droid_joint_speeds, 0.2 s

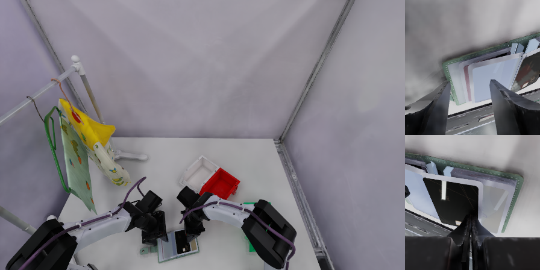R joints 49 107 65 -37 -16 39, 165 -3 30, -10 33 -94, 19 -92 -34, 0. L joints -35 87 40 -30 14 -47, 161 108 23, 3 -32 -95, 16 -93 32, 44. Camera -59 -36 893, 68 -3 -73, -1 -100 3

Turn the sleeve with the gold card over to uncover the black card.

[0.01, 0.01, 0.01, 0.00, 0.00, 0.01, 1.00, 0.01, 0.00, 0.00, 0.01, 0.01, -0.01, 0.48]
